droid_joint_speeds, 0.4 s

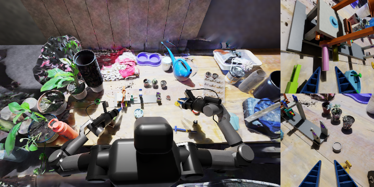R joints 5 -81 -15 -115 -102 49 -118, 423 -292 172, 57 51 -64, 66 -75 0, 23. L joints -2 62 -22 -123 43 23 26, 414 173 56, 72 -49 -49, 0 -71 71, 25. Camera -89 27 1154, 51 -2 -86, -3 -100 1

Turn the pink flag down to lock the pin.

[0.00, 0.00, 0.00, 0.00, 0.00, 0.00, 0.00, 0.76, -0.12, 0.00, -0.17, 0.20, 0.16, -0.23, 0.08, 0.74]
